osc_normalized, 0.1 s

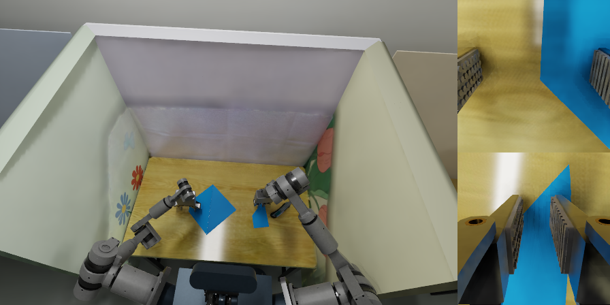R 453 -156 34, 12 3 -99, 17 -99 -1, 19. L 405 239 9, 1 5 -100, 1 -100 -5, 71. Camera -82 -10 1306, 56 4 -83, 8 -100 1

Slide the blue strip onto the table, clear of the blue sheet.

[-0.011, -0.007, 0.004, 0.001, -0.001, -0.004, 0.46, 0.000, 0.000, 0.000, 0.000, 0.000, 0.000, -0.73]
